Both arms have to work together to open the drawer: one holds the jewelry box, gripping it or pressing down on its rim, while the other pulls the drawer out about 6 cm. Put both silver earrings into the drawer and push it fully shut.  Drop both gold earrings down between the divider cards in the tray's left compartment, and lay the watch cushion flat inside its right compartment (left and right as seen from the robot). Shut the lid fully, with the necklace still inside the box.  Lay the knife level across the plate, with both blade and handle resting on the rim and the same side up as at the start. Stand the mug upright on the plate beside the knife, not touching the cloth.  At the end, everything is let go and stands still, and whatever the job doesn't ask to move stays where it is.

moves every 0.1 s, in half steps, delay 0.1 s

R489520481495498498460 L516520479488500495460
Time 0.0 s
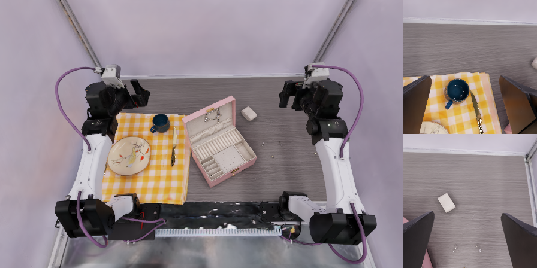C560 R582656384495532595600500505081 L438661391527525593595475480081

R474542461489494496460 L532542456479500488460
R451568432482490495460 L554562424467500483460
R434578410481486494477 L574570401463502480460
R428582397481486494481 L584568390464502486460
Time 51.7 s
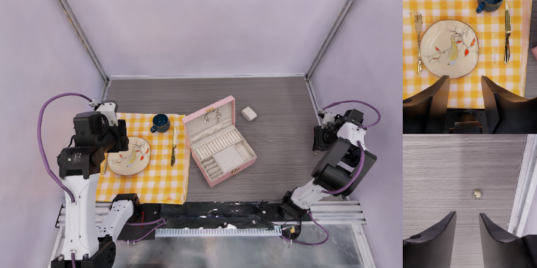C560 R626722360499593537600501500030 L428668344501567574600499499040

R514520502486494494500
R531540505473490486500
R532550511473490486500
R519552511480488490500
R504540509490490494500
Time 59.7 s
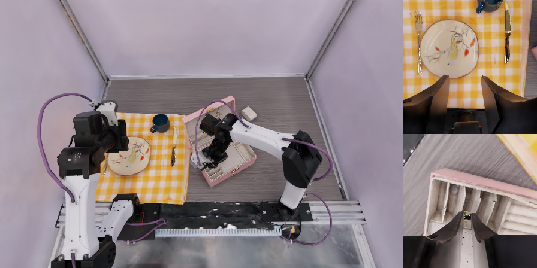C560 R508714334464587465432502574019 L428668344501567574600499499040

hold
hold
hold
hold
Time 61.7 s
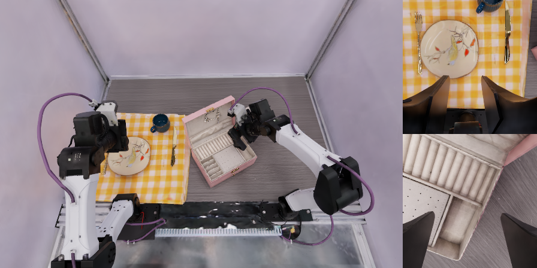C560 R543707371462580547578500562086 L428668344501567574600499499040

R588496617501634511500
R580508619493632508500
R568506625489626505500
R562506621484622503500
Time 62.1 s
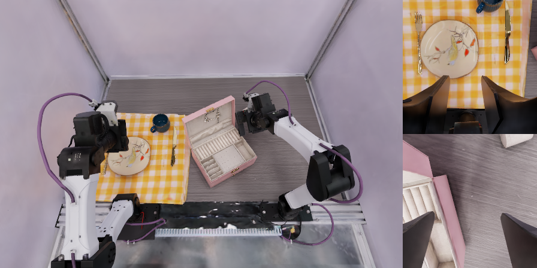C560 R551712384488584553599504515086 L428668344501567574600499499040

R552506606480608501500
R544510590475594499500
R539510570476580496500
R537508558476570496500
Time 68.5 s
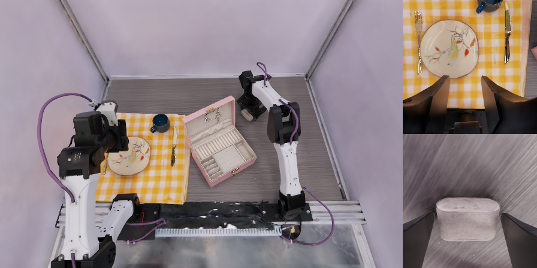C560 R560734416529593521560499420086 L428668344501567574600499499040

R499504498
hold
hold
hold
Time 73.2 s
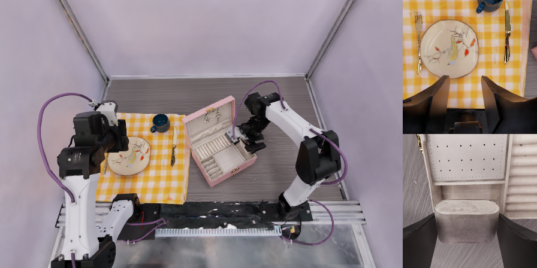C560 R544710354462590476454504589069 L428668344501567574600499499040

R480490486499494512490
R483492488500496509490
R489492492501498506490
R496496497
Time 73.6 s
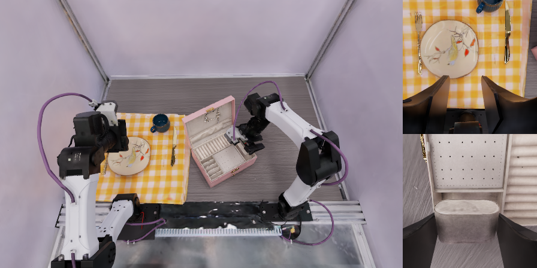C560 R541709353459588475452502588069 L428668344501567574600499499040

hold
hold
R504502503
R504502503
R504502503
R504502503
R503502501
R503502501
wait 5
R502508504
R503512505
R503516505
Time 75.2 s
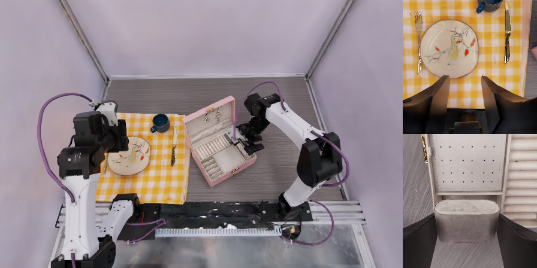C560 R541709353458587475452502588069 L428668344501567574600499499040

R502520504
R502522504
R502522504
R502522504
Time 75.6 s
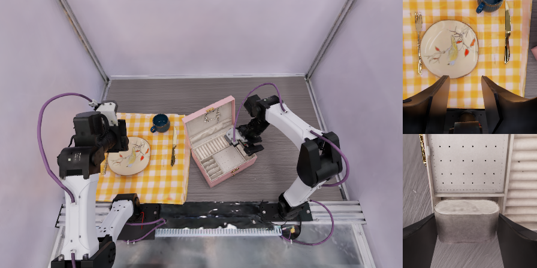C560 R541711352458587475452502588069 L428668344501567574600499499040

R502522504
R502522504
R503516505
R503512505
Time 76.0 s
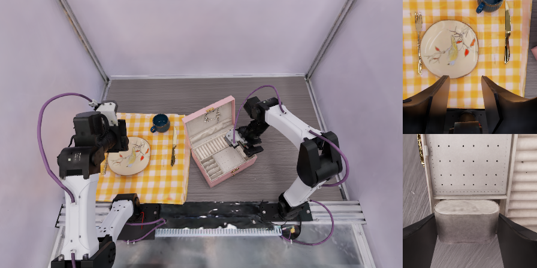C560 R541713352458587476452501588069 L428668344501567574600499499040

R507508505
R512508507496498497490
R515508508
R516508510
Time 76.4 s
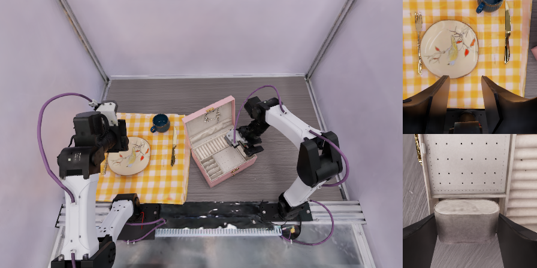C560 R542713353458587476452501588069 L428668344501567574600499499040

R511506508
R507504505
R504508505
R504514507499498498490
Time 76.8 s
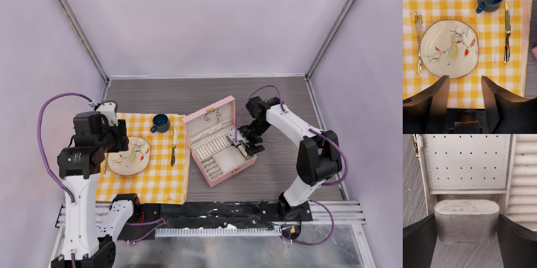C560 R543714354458587476452501588069 L428668344501567574600499499040

R504516507
R504522507500500496490
R502528504499500494490
R502528504501500493490
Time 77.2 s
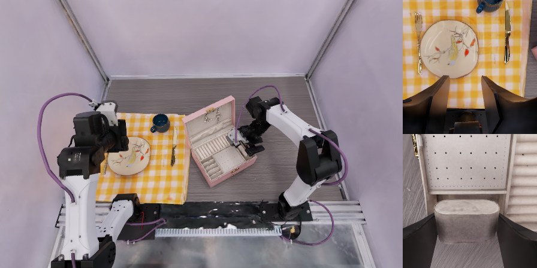C560 R543715354457587476452500588069 L428668344501567574600499499040

R502530504502500490490
R504532505503502488490
R504530505502502486490
R504528505504502485490
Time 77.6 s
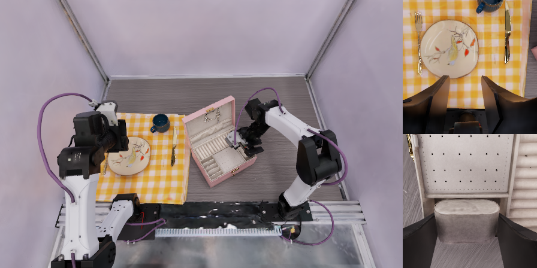C560 R542718354459588477452500587069 L428668344501567574600499499040

R504528505504502485490
R504526503502502486490
R503526501502502486490
R502526499502502486490
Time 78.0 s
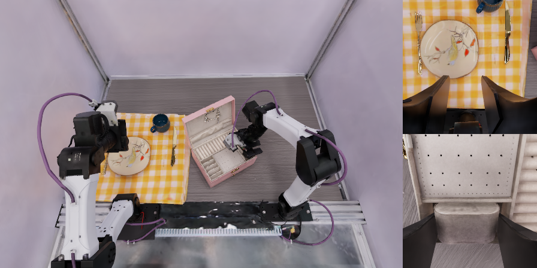C560 R542720354462590479452500588069 L428668344501567574600499499040

R501526497501500488490
R501520497501500488490
R500514500501500493490
R498510501
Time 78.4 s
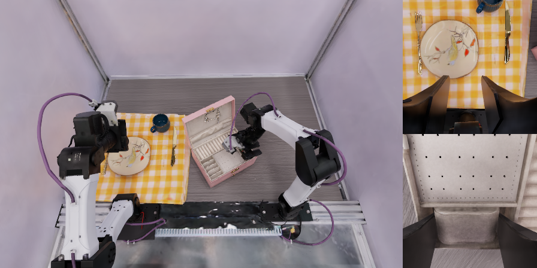C560 R542722353465592480452501588069 L428668344501567574600499499040

R500510500
R500508500
R499508498
R499508498
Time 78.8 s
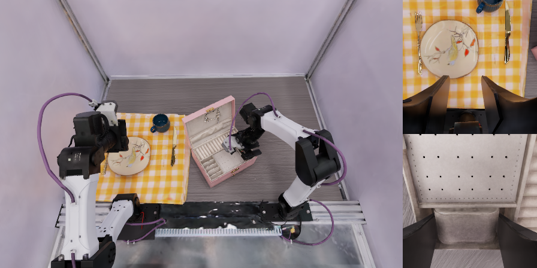C560 R542722353466592480452501588069 L428668344501567574600499499040

R499506498
R502506499
hold
hold
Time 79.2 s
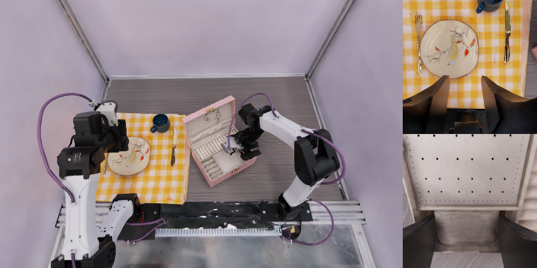C560 R542723353467592480452502588069 L428668344501567574600499499040

hold
R500500500497500499514
R499500498497500499509
R500500500498500501507
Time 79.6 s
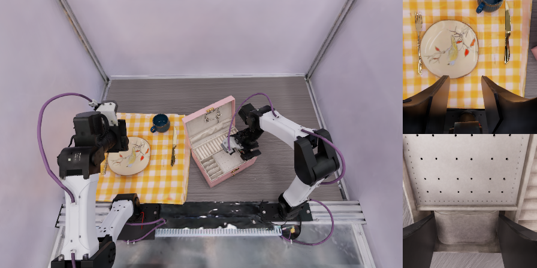C560 R542723354467592481452501588073 L428668344501567574600499499040

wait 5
R508472485491502495500
R515446471485502492500
R514404480491508491500
R512370492500514491500
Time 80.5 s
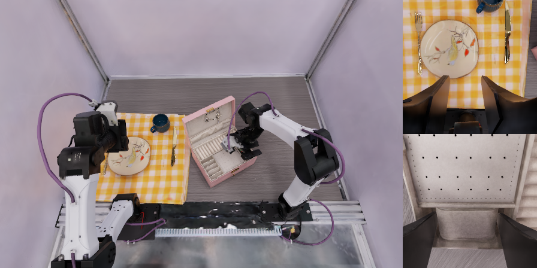C560 R543719353469592478453505588076 L428668344501567574600499499040

R500344522521520492500
R491328545539526492500
R480324559549522496500
R473328569555518498500
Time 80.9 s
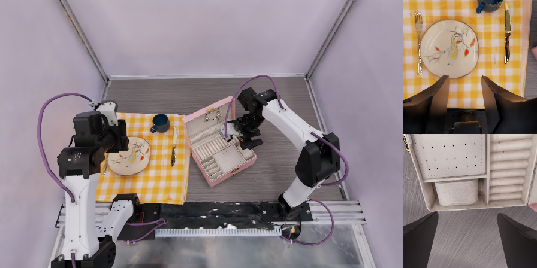C560 R539697361470595494460493592076 L428668344501567574600499499040

R462346586554508500500
R452364602555498502500
R445404607544490503500
R445436602537486502500
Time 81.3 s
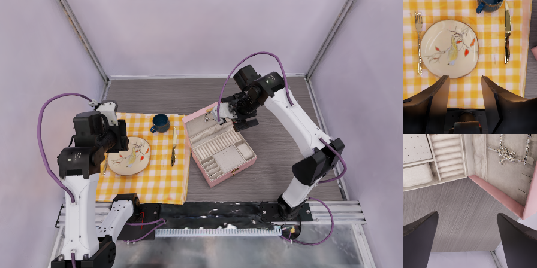C560 R530675377467592521462466586076 L428668344501567574600499499040

R458454578528486502500
R466458559524488504500
R481460534520490504500
R489464519517492503500
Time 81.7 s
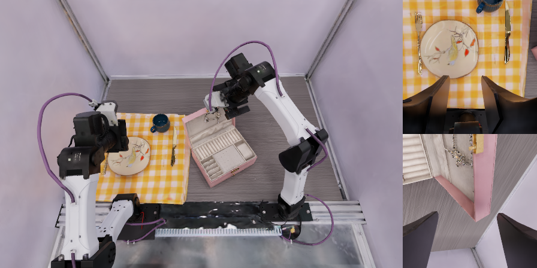C560 R526673385466590526459461582076 L428668344501567574600499499040

R494470510512494503500
R493472508512496503500
R493472508511496504500
R493472508511496504500
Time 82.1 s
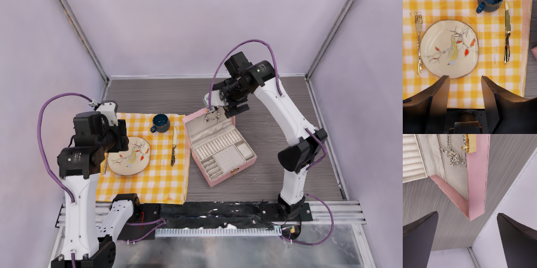C560 R525672386466590527458459581076 L428668344501567574600499499040

R495474507511496504500
R498484505507498501500
R499492503
R499492503
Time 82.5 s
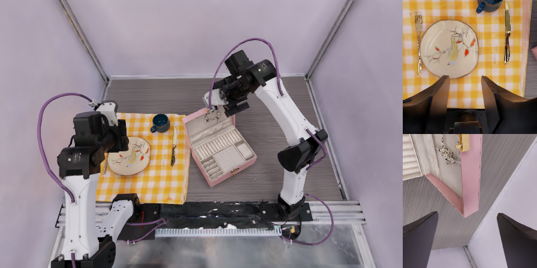C560 R525671386465589529457457580076 L428668344501567574600499499040

R499492503
R499492503
R499494503
R498496501
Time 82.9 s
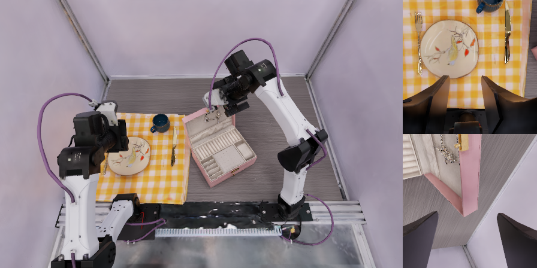C560 R525670387465589530457457579076 L428668344501567574600499499040

hold
hold
hold
hold
hold
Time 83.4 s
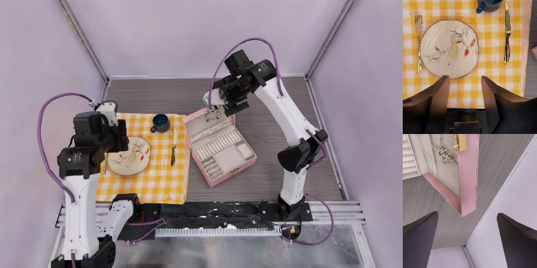C560 R525670387465589530457456579076 L428668344501567574600499499040

hold
R493514508501500502482
R486530516499500503482
R482550518496500500486
R480560514493500499500
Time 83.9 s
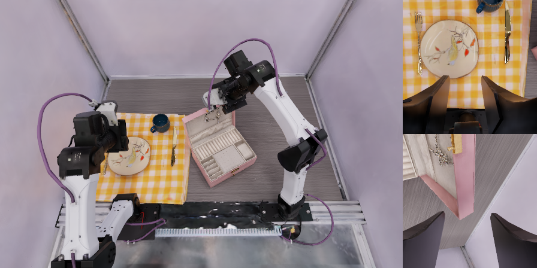C560 R524672389464588531457455578059 L428668344501567574600499499040

R478568513492500497500
R476576514489500496500
R490564498490502498500
R505552482492504497500
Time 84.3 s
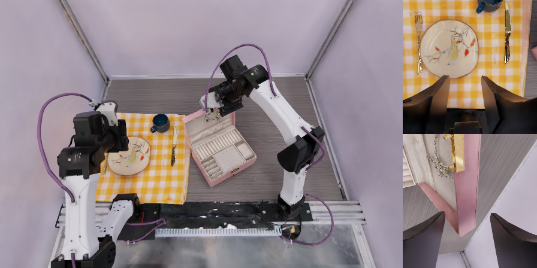C560 R521678390464589529456456578059 L428668344501567574600499499040

R522538458496504500500
R530502443505504506500
R544478421514504511500
R552478406514504511500
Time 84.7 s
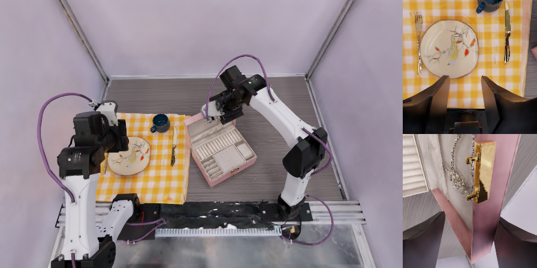C560 R525684382465589528455457579059 L428668344501567574600499499040

R545492415511504508500
R535502434507504505500
R522512458507504505500
R520522468504504505500
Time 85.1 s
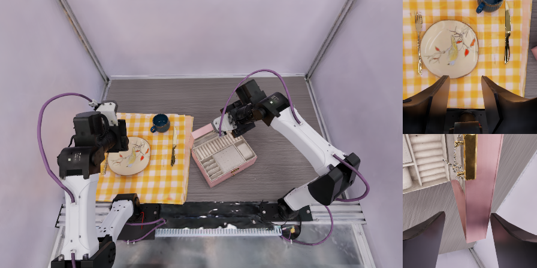C560 R532681368461585535457449575059 L428668344501567574600499499040

R526542458505506506500
R532554447508506507500
R537570435504504505500
R537574435
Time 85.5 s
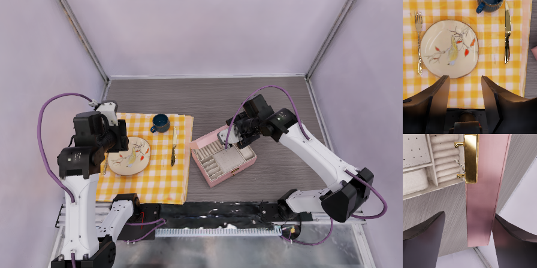C560 R537687359460583538458447574059 L428668344501567574600499499040

R538560441498504501500
R541550442495504498500
R535512458498504501500
R531492467499504503500
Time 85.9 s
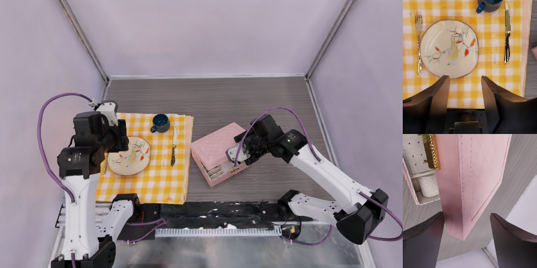C560 R543692350458581540459444572059 L428668344501567574600499499040

R523498478
R517512485491504495500
R513522489488502495500
R510522493488502495500
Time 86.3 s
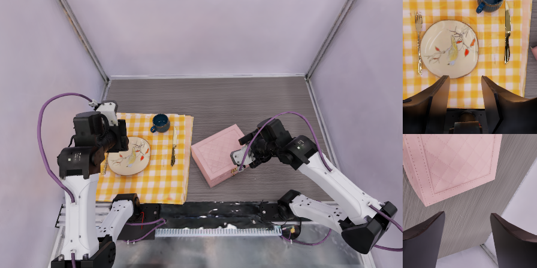C560 R544690348457580542460442571059 L428668344501567574600499499040

R511522495490504494500
R508522494490502494500
R506520495491502495500
R507516496492502497500
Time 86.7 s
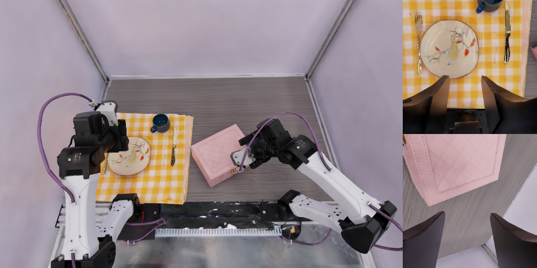C560 R545691348458582540459444572059 L428668344501567574600499499040

R503510496
R501506497
R498504496
R499502498
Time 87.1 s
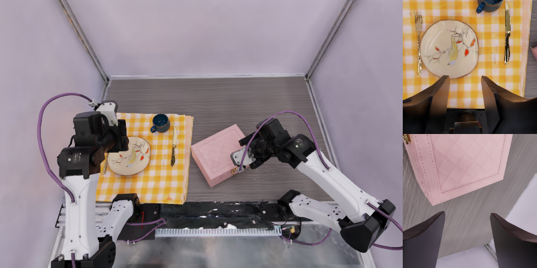C560 R545692348459583539459446573059 L428668344501567574600499499040

R499502498
hold
hold
hold
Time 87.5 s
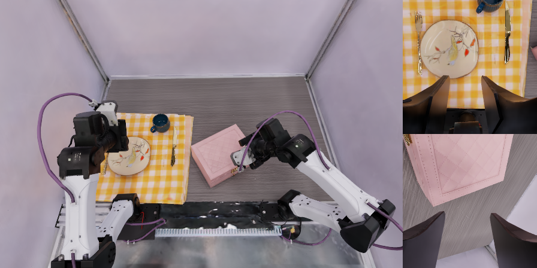C560 R545692347459583538459446573059 L428668344501567574600499499040

R514502497489520505528 L509518513496492500500
R529502495477540511528 L518534527492484497500
R546496498467564518520 L546568544482486495500
R555484502461578526500 L564594558473488495500
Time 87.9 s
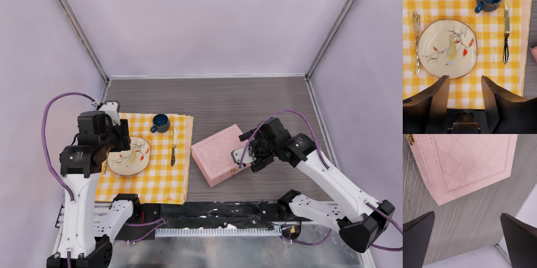C560 R550694347463586536477454586086 L433674347502572570600498499040

R558466509461588530500 L581616565466490494500
R562460512462594532500 L589624568464490495500
R563462511459596531500 L590626565464490495500
R563464509458596532500 L592624562464492495500
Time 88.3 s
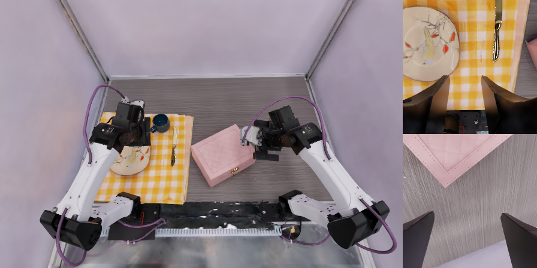C560 R561690351469588536527472592086 L447695357502587549600498499040

R561464510459594531500 L588620557465494497500
R559462511461592530500 L589618554465496497500
R553464512468580527500 L580602550473496495500
R549466514473570522500 L573582549482498495500
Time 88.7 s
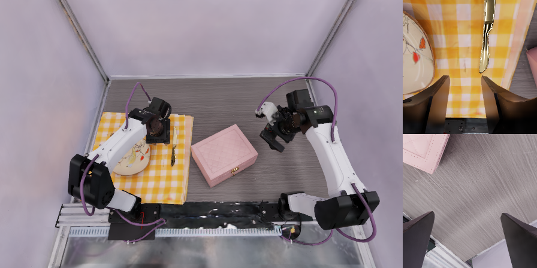C560 R573686356474591533569493572086 L458716364499596528600501500040

R536470514482550518500 L553562541495498494500
R528474515490534512500 L538554533501500493500
R513478509496518506500 L522554518504498494500
R504482505500508504500 L513562505
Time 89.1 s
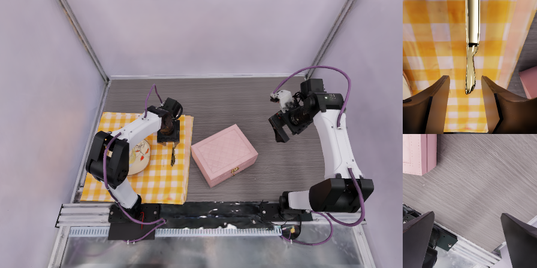C560 R578684358476592531581502559086 L463724369501596528600499500040

R498482501 L504562489497500499500
R497484504 L501556484494500501500
R497484504 L500544482492500502500
R498484505 L498540479492500502500
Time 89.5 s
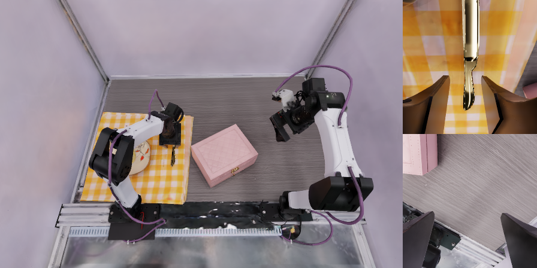C560 R577684358475592531582503558086 L463732369501596528600499500040

R498486505 L498532479492500502500
R499492503 L498524479492500502500
L500514482494500501500
L500512482494500501500
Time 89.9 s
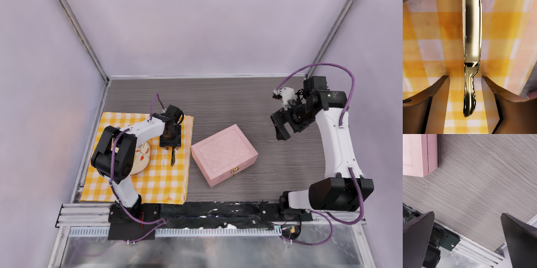C560 R577682358475591532582502558086 L463735369501596527600499500040

L499512480494500501500
L498512479492500502500
L497510481493500504500
L500506487
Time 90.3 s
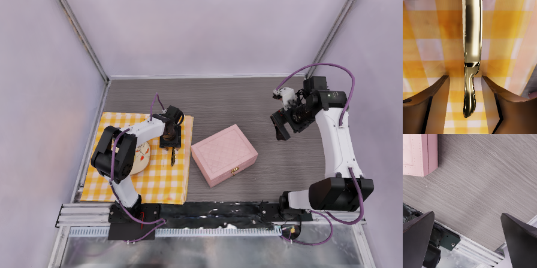C560 R577682358475591532582502558086 L463735368501596527600499500040

L498506487
L498504487
L498504487
L498504487
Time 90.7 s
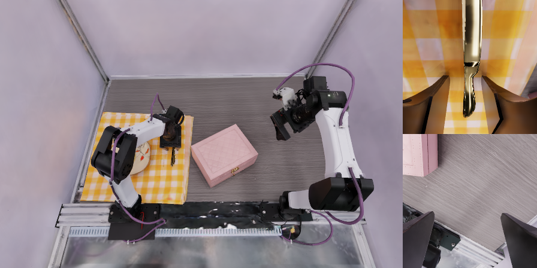C560 R577682358475591532582502558086 L463735368500596527600499501040

L497504488
L497504488
L497504490
L497508488
L497510488
L497510488
L497510488
L497510488
L497510488
L497510488
L497510488
L497510488
L497510488
L497508488
L497506490
L497506488
L497506488
L497506488496500500460
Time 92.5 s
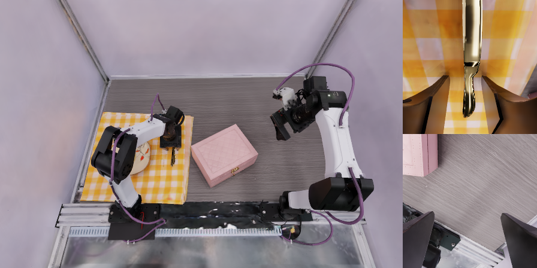C560 R577682358475591532582503558086 L463735368500596527600500501040

L497506488496500500460
L493506490495502503475
L492506493496500502489
L492506493496500502489
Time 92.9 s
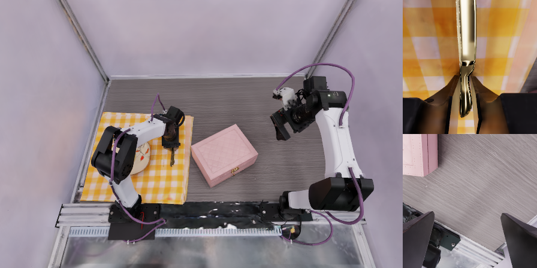C560 R577682358475591532582503558086 L464735367501596526600499501012

L492506493496500502489
L492506493
L492506493
L492506493
L492506493
L487486478491500504490
L479466461486498507490
L477434440485498510490
L476402418487498509490
L476370414496504502490
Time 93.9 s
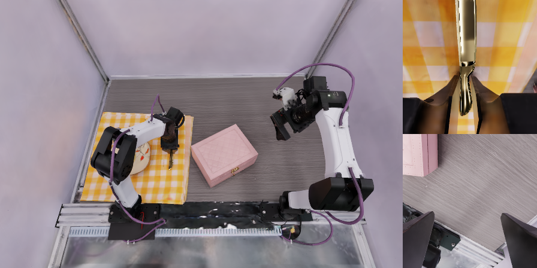C560 R577682358475591532582503558086 L461731357496599515600504500013

L474350424509510496490
L433378459518514491490
L395416487518518491490
L365462510514514493490
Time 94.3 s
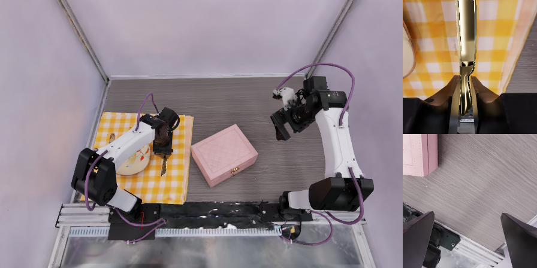C560 R577682358475591532582503558086 L455715349501598521600500496013

L346488522513510498490
L376506529513510500490
L403514539518510500490
L437524544522510500490
